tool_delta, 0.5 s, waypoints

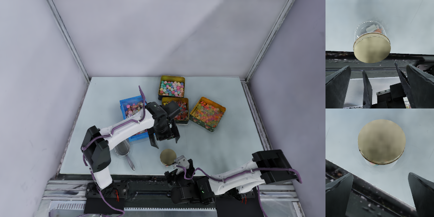R 55 869 245, -42 40 82, 89 -1 46, 84. L 15 802 348, 14 99 8, 96 -15 24, 84. Camera 951, 0 83 56, 100 0 0

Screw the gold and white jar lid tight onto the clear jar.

done
